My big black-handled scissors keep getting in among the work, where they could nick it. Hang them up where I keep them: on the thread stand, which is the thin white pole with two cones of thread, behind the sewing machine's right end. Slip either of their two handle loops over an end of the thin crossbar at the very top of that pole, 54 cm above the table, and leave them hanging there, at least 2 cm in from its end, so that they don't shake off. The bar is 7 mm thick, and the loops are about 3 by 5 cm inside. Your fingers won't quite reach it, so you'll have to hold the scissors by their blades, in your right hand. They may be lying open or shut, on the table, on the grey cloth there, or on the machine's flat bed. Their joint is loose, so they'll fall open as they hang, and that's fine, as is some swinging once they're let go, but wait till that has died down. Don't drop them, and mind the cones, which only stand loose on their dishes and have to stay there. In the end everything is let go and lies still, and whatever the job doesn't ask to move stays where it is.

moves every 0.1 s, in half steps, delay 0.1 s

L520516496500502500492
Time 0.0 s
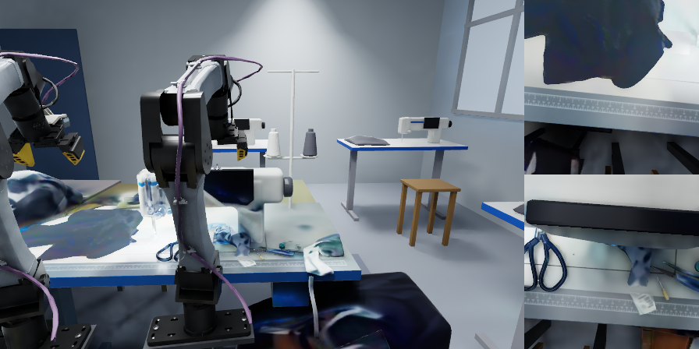C516 R473545449495589546599499513093 L373544435495588547599499513094

L541532491498502502492
L561546487498504502481
L565542487502500504485
L559540489506496504492
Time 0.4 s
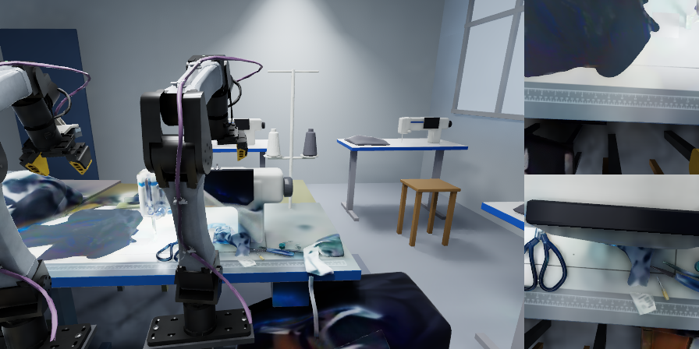C516 R473545449495589546599499513093 L381550433498590543600499507075

L536524497508492505500
L534526501508490505488
L540532505508492505488
L556544501506494504494
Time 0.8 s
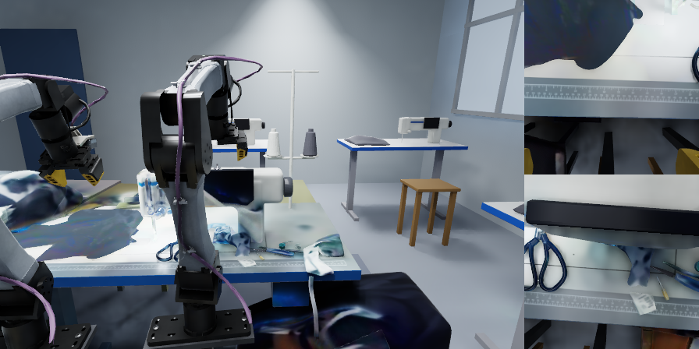C516 R473545449495589546599499513093 L390557431498590542600500505063

L538528501506492504500
L536526507508490505490
L539530509508490505490
L554544506506494504495
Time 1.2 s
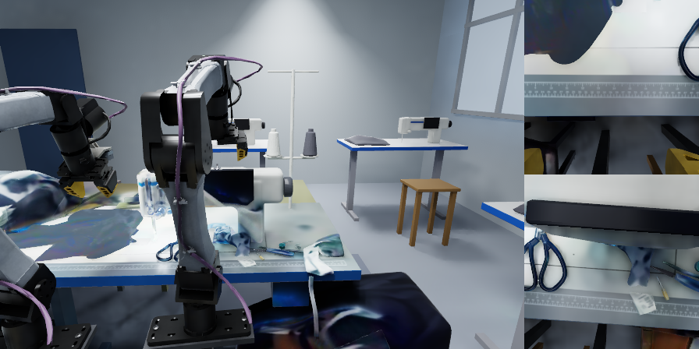C516 R473545449495589546599499513093 L399564431497591541600502502053

L538530507506492502500
L537530515506490502493
L543538520506490504493
L559554517503494506500
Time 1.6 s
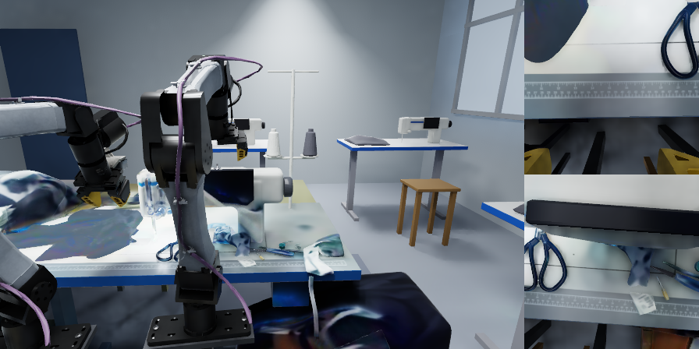C516 R473545449495589546599499513093 L409571431497591542600503501044

L539542513502494504500
L537538519504492504495
L542538524506492502495
L556552525504496504500
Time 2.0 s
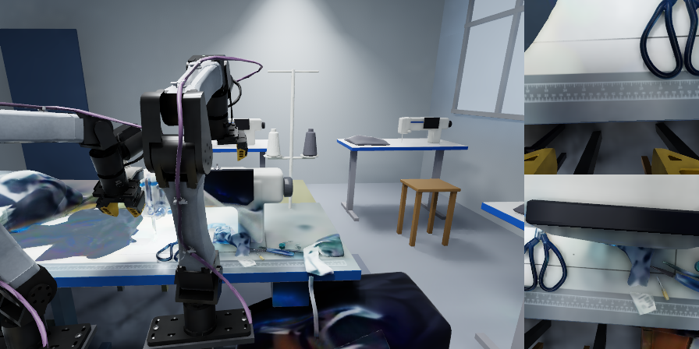C516 R473545449495589546599499513093 L417578432496591541600504500040

L543542518504496504500
L540540523506494504500
L544540526506494504500
L550548526504496504500
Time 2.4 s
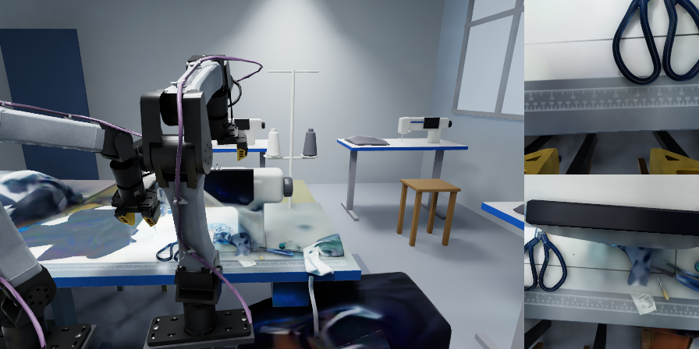C516 R473545449495589546599499513093 L426586434496592540600505498040

L548546526502496504500
L538536525504496504500
L532526523506496504500
L526516522508496503500
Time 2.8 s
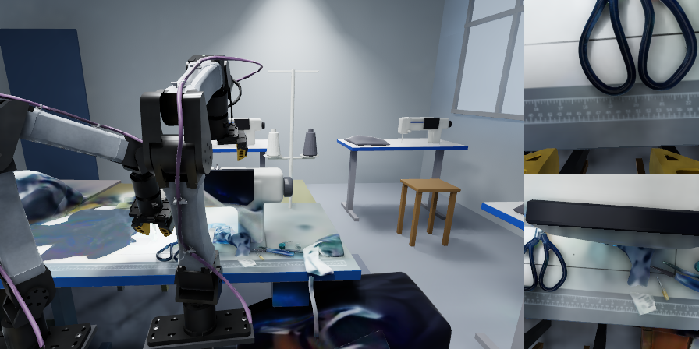C516 R473545449495589546599499513093 L433594436494593537600507497040

L524508522508496501500
L520504522508496501500
L518504520506498502500
L518502520506498502500
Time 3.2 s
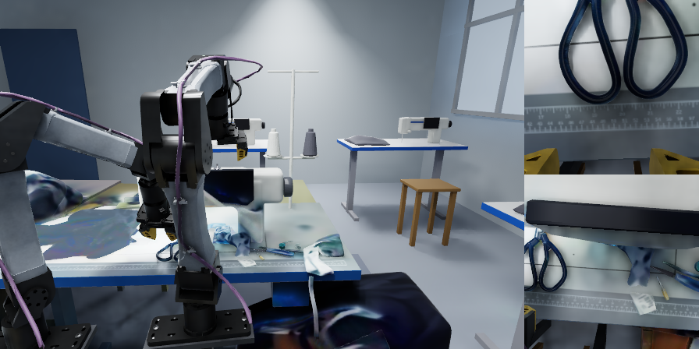C516 R473545449495589546599499513093 L436597437495593537600507497040

L516498519508498503500
L518496520508498503500
L518496520508498503500
L515494517506498502500
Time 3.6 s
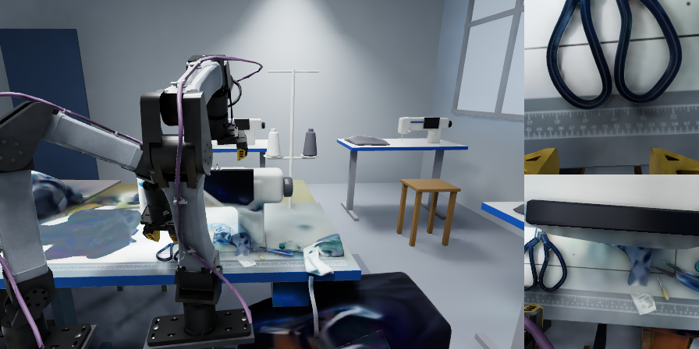C516 R473545449495589546599499513093 L438599438494593537600507496040

L509492515506496502500
L505488514506496502500
L505488512506496502500
L505490512506498502500
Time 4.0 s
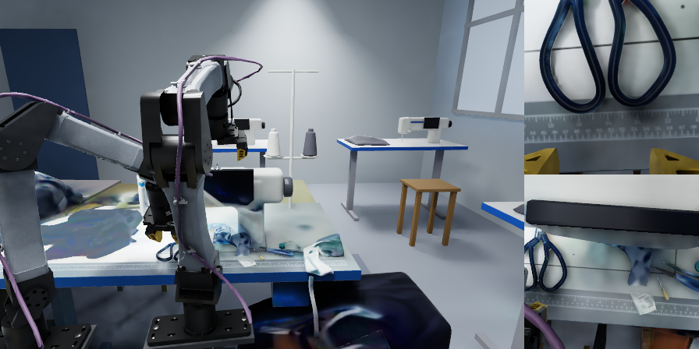C516 R473545449495589546599499513093 L439599439495593537600507496040

L503490510506498502500
L501492508
L500496506
hold
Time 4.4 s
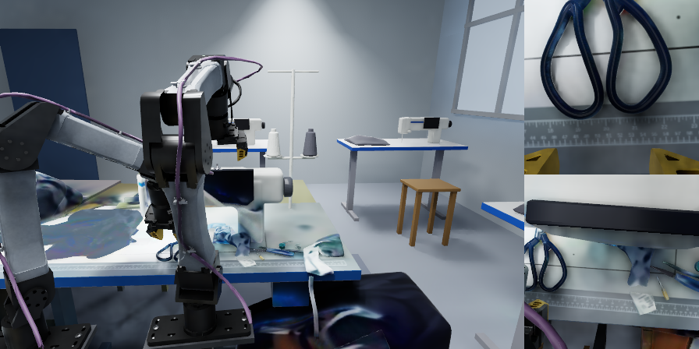C516 R473545449495589546599499513093 L439598440494592540600508497040

hold
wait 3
L500516506
L499532512
L496558522
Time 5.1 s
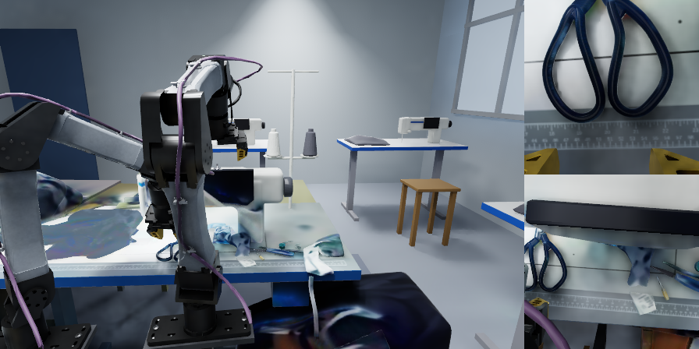C516 R473545449495589546599499513093 L439598441493591540600508498040

L490578527500498500500
L484584525
L482578523
L488558521
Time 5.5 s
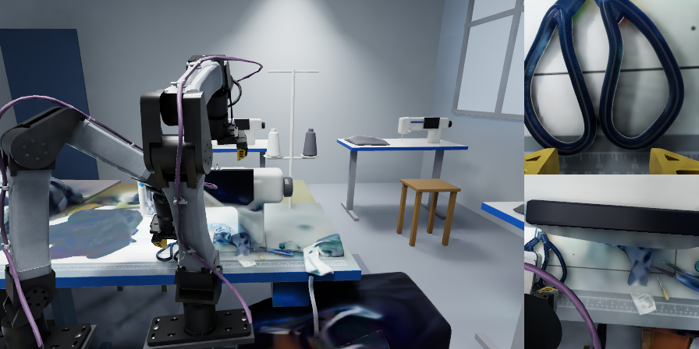C516 R473545449495589546599499513093 L439608444492591540600509499040

L491546517
L491538511
L488534505
L486530499
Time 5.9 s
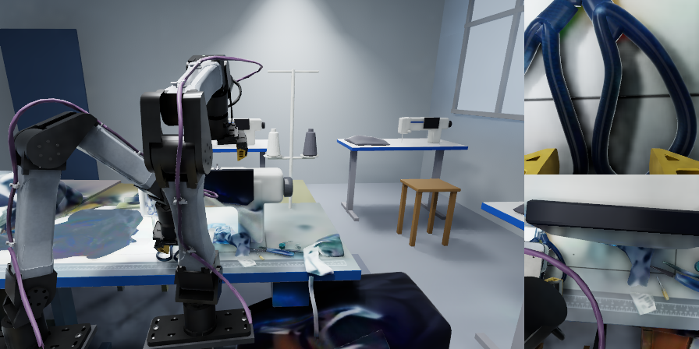C516 R473545449495589546599499513093 L440613448493591542600508500040

L484528495494502502500
L485524493494502502461
L483524491494502502461
L485522489492502501484
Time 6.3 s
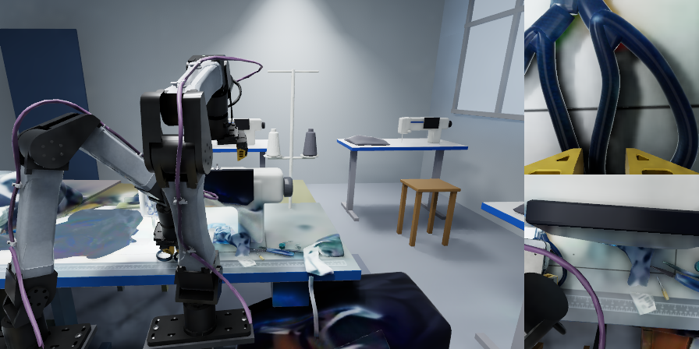C516 R473545449495589546599499513093 L440614450494590543600507500000

L481526484490502503500
L481526484490502503500
L483526483490502503500
L484518475490502503500
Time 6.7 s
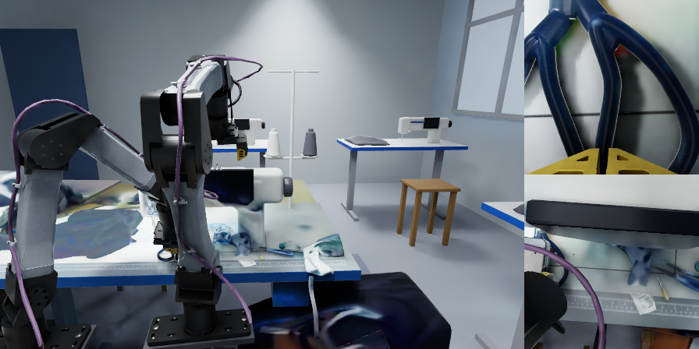C516 R473545449495589546599499513093 L440614450494590544600507499000

L485510465490502503500
L486502455490502503500
L486494447490502503500
L486488447490500503500
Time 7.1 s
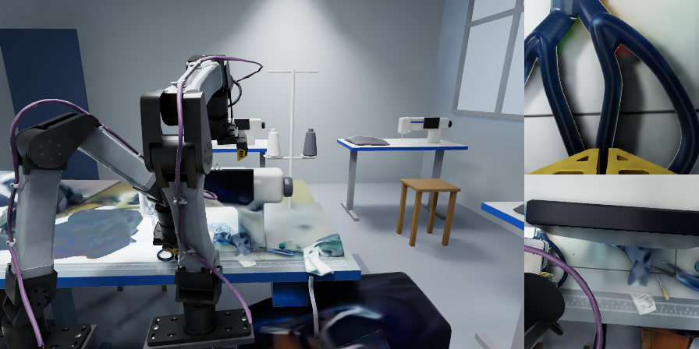C516 R473545449495589546599499513093 L439614449494590544600507499000

L488484449490500503500
L493482457492500501500
L497480468
L498480474
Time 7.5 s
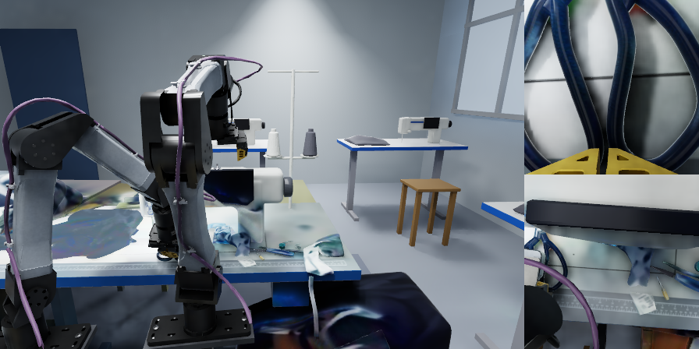C516 R473545449495589546599499513093 L438614445492591540600510499000

L500482480
L499482482
L501482482
L501482482
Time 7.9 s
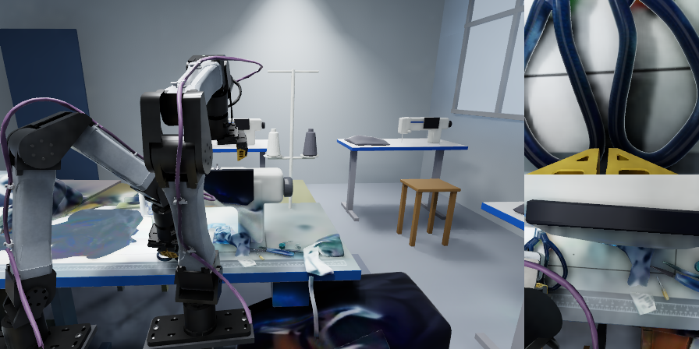C516 R473545449495589546599499513093 L438613444492591540600510499000

L501484486
L501492490
L500500494
L500504494
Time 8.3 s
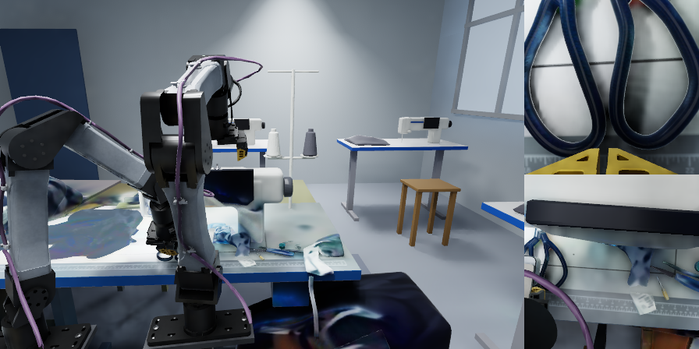C516 R473545449495589546599499513093 L438611443493591541600508499000

hold
hold
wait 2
L499502508502500500514
L499502514502498500508
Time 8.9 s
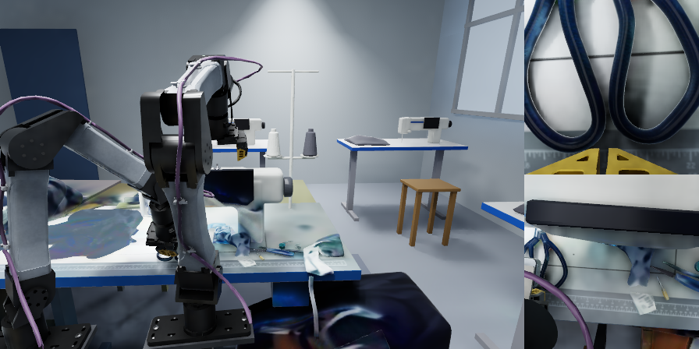C516 R473545449495589546599499513093 L438611442493592540600508499002

L498504524500496500514
L497504534500496500507
L499508540500496500513
L500510546500494500508
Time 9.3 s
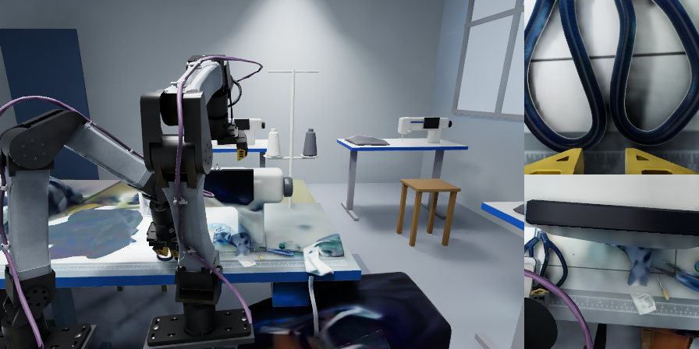C516 R473545449495589546599499513093 L437612443492592539600508500020

L503514540502496500506
L505516535
L506512531
L505514533
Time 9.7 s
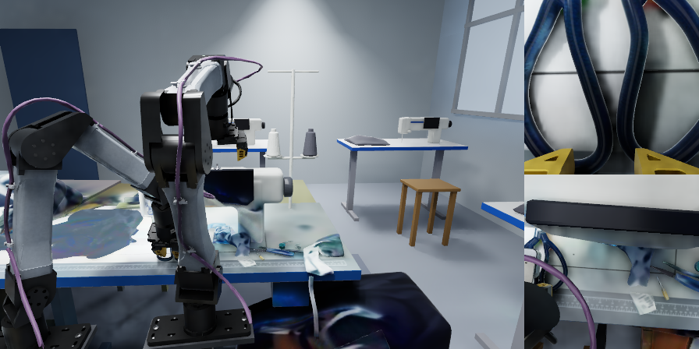C516 R473545449495589546599499513093 L437614444491592537600509502025

L505516533
L506518531
L506520529
L504522526
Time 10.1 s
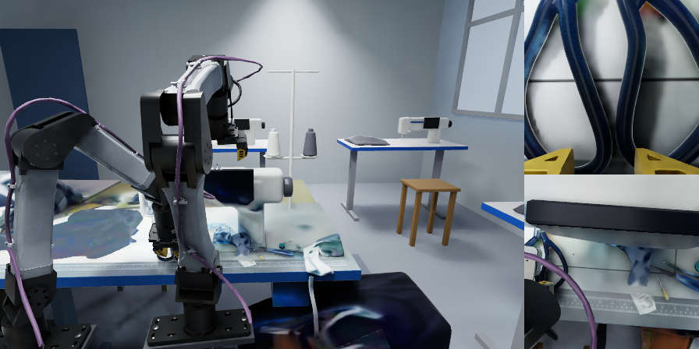C516 R473545449495589546599499513093 L437614446492592539600508502025

L502524524
L500524522502500502486
L498524520500500502486
L497524518500500504493
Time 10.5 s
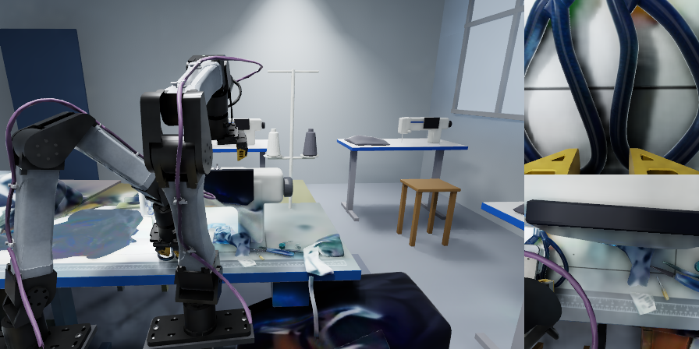C516 R473545449495589546599499513093 L438614447492591540600507502016

L499524516
L499524516
L499522514
L499522514
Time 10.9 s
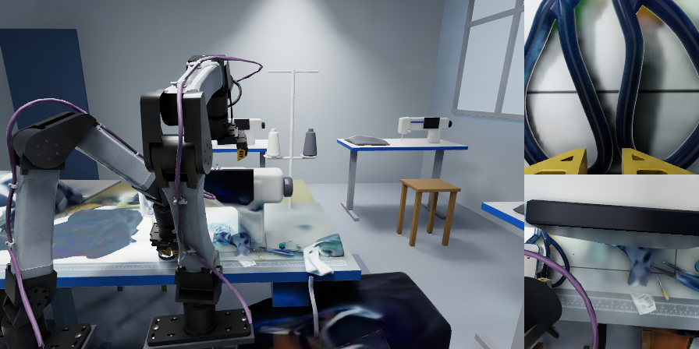C516 R473545449495589546599499513093 L438614447492591540600508502013

L499522514
L499522514
L499522514
L499522514
L499522514
L499522514
L499522514
L499522514
L499522514
L499522514
L499522514
L499522514
L500514506498502502505
L502506498498504502505
L503490484496510504511
L506476472496516504509
L507468468494524505509
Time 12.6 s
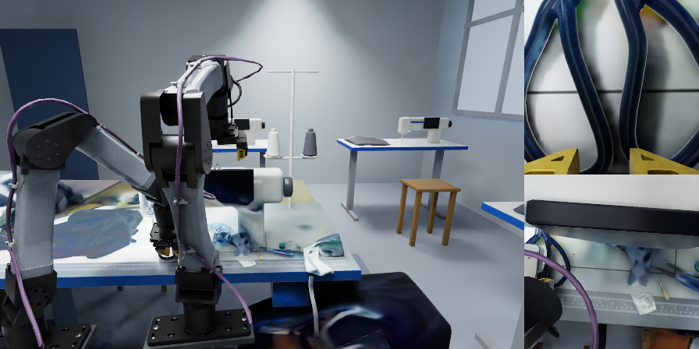C516 R473545449495589546599499513093 L438614446492591540600509500024

L513462467495530508505
L512466475495540510500
L512474481493546511500
L513478489493550511500
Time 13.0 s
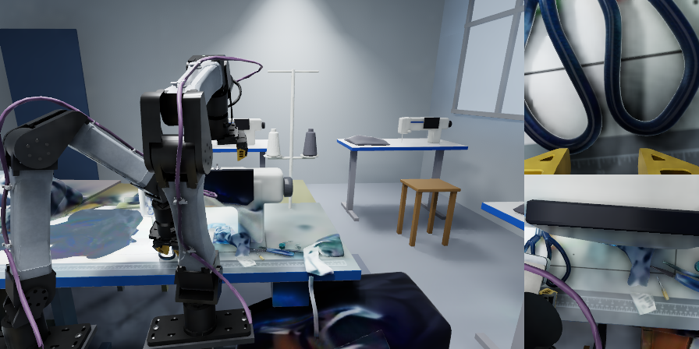C516 R473545449495589546599499513093 L439611442494593538598512484029

L517478493493554511500
L520474498493556509500
L524472500493556507500
L526470506495556508500
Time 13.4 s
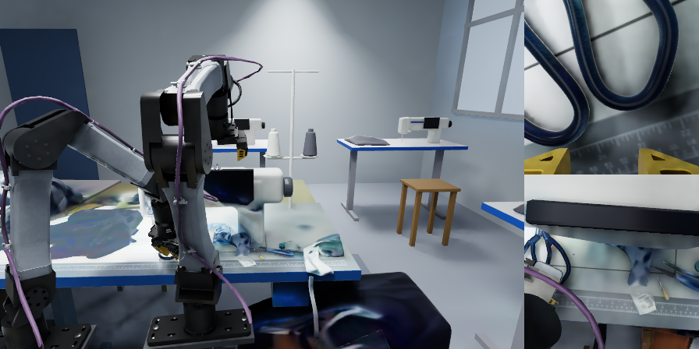C516 R473545449495589546599499513093 L440611440497594533590517460029

L523472508495556508500
L521476510493558507500
L521482510493558509500
L521488514491558511500
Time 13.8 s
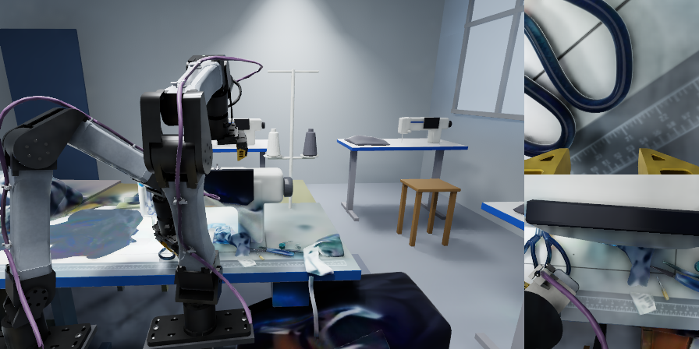C516 R473545449495589546599499513093 L444609440502595531576519437029

L517494517491556511500
L512498521489554511500
L508498521491550511500
L509496517493538507500
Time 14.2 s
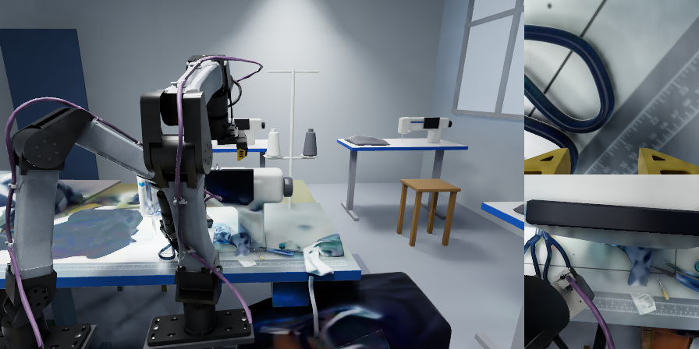C516 R473545449495589546599499513093 L446609443503596527559520422029

L509498515493534507500
L507498517494532505500
L507498519494528505500
L505498518494524503500
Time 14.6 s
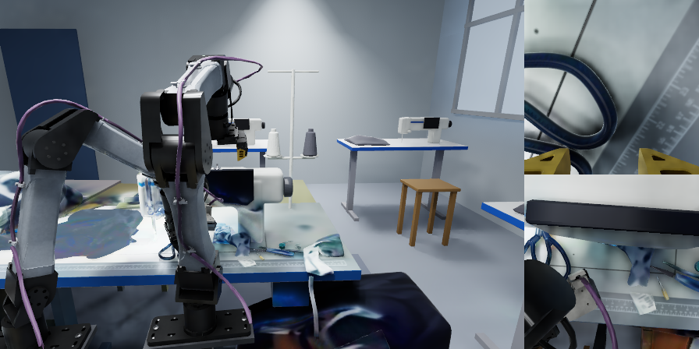C516 R473545449495589546599499513093 L447609445504597523543520412029

L505496514494520503500
L505496510496514502500
L503496508496510502500
L502496506496506500500
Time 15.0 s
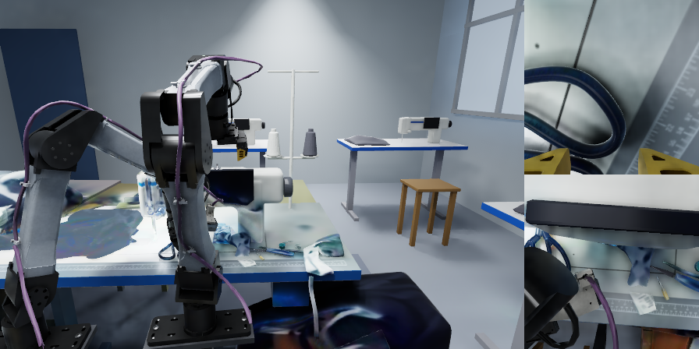C516 R473545449495589546599499513093 L447609446504597522536519409029

L503496506
L503496506
L502498506
hold
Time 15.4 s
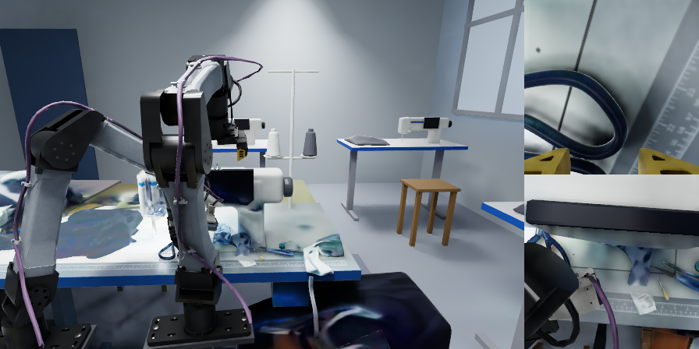C516 R473545449495589546599499513093 L447609446504598521535518408029

hold
hold
hold
hold
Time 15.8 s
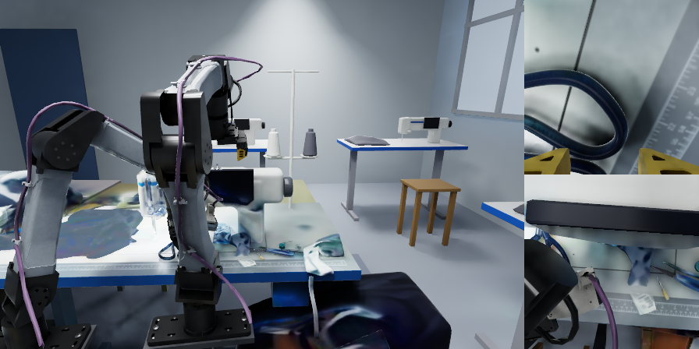C516 R473545449495589546599499513093 L447609446505598520535517408029

hold
L502504502
L504508502498500500500
L506516502494500498500
L508522505492500497500
L506526502494500498500
L506524502
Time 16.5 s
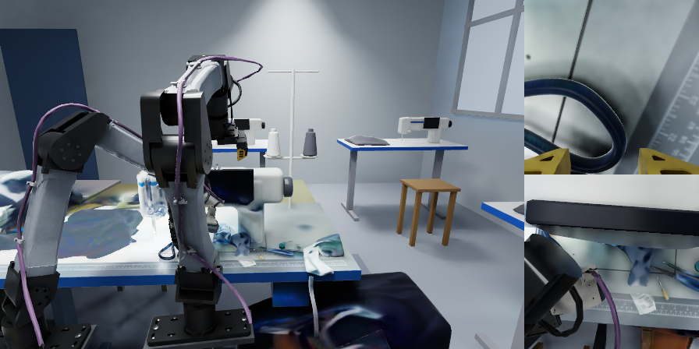C516 R473545449495589546599499513093 L448612447504599516535514407029

L506516502498500496500
L506516504
L505520506
L505518506
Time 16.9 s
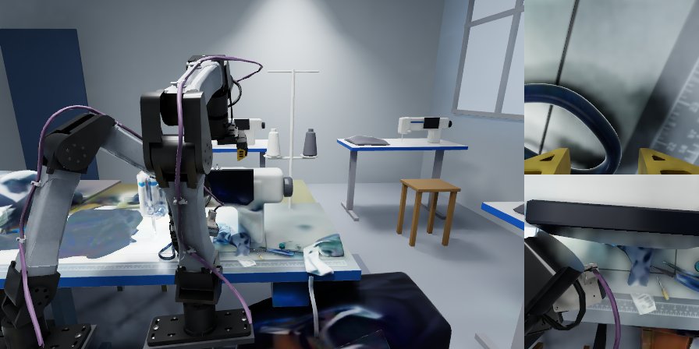C516 R473545449495589546599499513093 L448614446505599514535511407029

L505516506
L503514506
L504514504
L502516504
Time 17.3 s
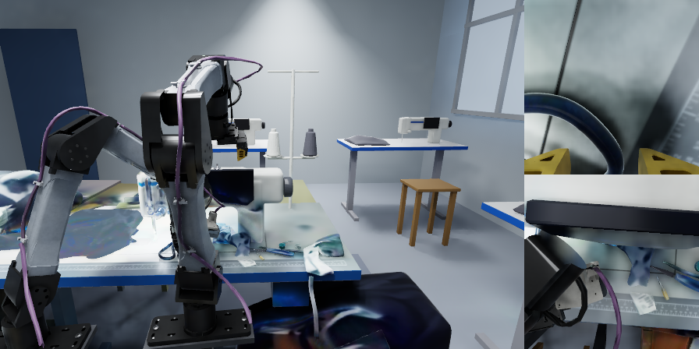C516 R473545449495589546599499513093 L448615447505599514535512407029

L502514502
L500512502
L500512500
L500510500
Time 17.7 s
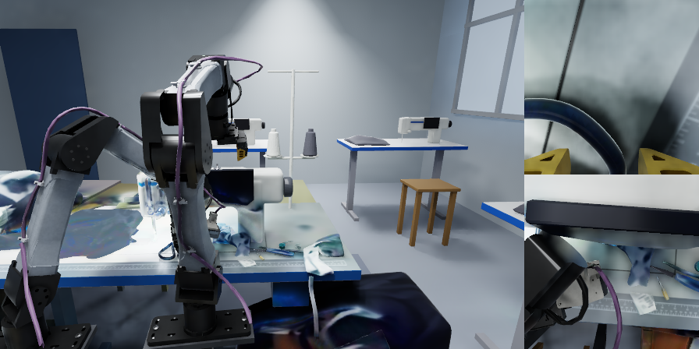C516 R473545449495589546599499513093 L448616447505599514535512407029

L500510500
L500510498
L498510498
L498506496
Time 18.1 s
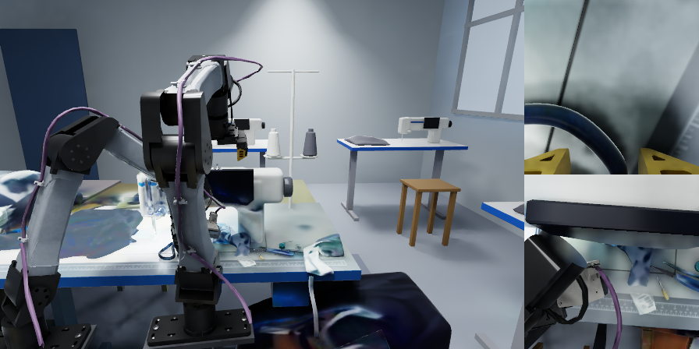C516 R473545449495589546599499513093 L449617448506599515535512407029

L498504498
L498504498
L498504498
L498504498
L498504498
L498504498
L498504498
L498504498
L498504498
L498504498
L498504498500500500471
L498504498500500500471
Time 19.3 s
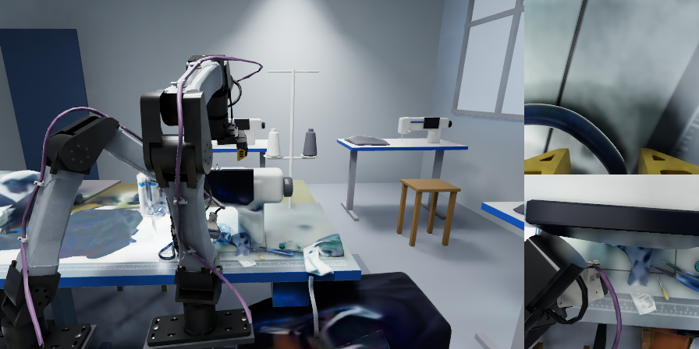C516 R473545449495589546599499513093 L449617447506599515535512407022

L498502500500500502487
L494500500500498504490
L494502500500498504490
L494500500500498504490
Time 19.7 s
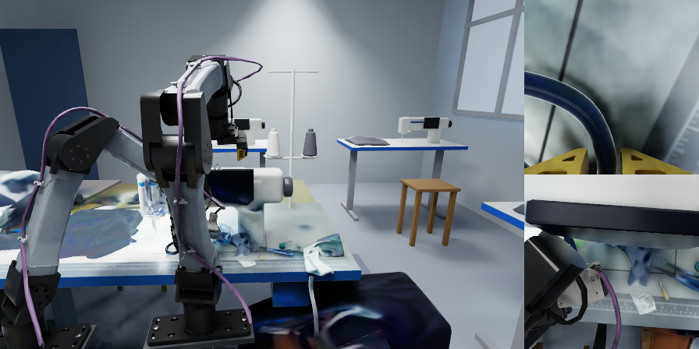C516 R473545449495589546599499513093 L449617447507599515535512407011

L496500500
L494500500
L494500500
L496500500
L496500500
L496500500
hold
L487500491500504502490
L475498482500510502490
L455496464498518502490
L436494449496528502490
L425494440494534503490
L429492440494538503490
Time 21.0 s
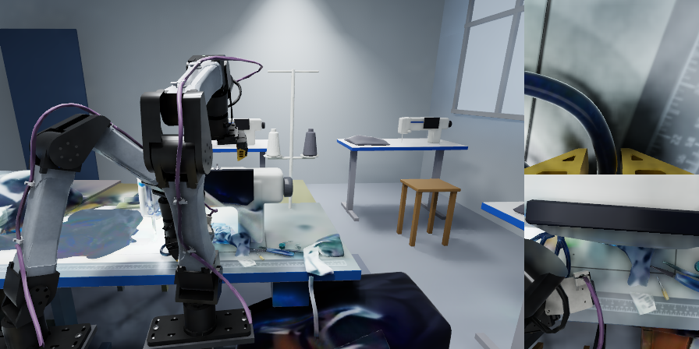C516 R473545449495589546599499513093 L442617443508598515527513405011

L439490441494542502490
L444490443492546499490
L448490446492548497490
L452490448492550497490
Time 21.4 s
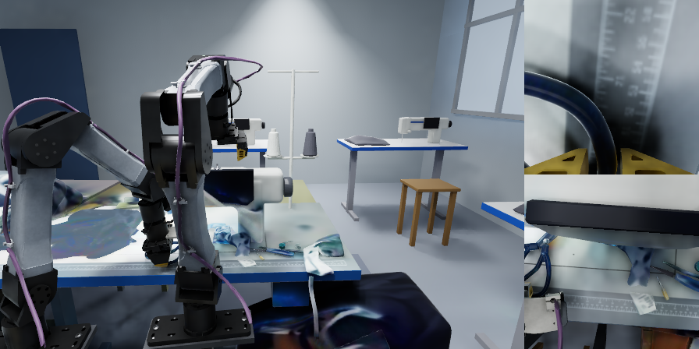C516 R473545449495589546599499513093 L433617438508599513512512401011

L454490446492552497490
L458490448490554497490
L460490449490556499490
L460492449490556499490
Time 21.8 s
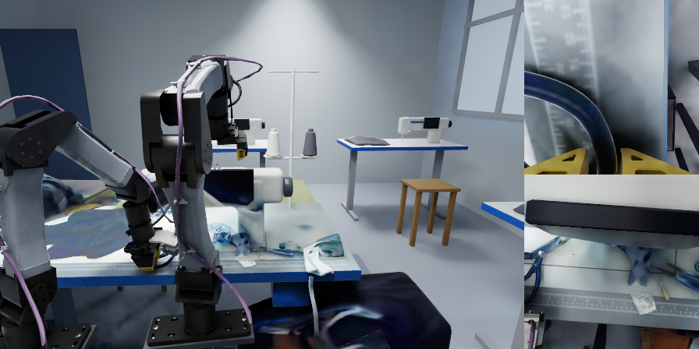C516 R473545449495589546599499513093 L425617433510599509488510401011

L472492454490542497490
L474492454490540497490
L476492454488538497490
L476492454488534499490
